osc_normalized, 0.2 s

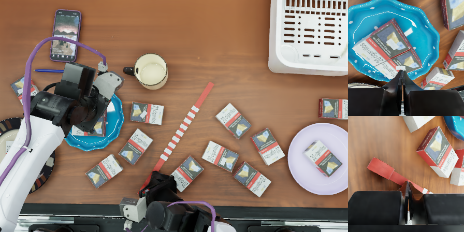R 171 55 18, 38 64 -67, 86 1 50, 0. L 325 219 75, 10 -5 -99, -54 -84 -2, 0. Camera 278 -22 844, 8 2 -100, 0 -100 -2

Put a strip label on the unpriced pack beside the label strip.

[0.000, 0.000, 0.000, 0.000, 0.000, 0.000, 0.99, 0.029, -0.181, 0.008, -0.027, -0.028, -0.008, 1.00]
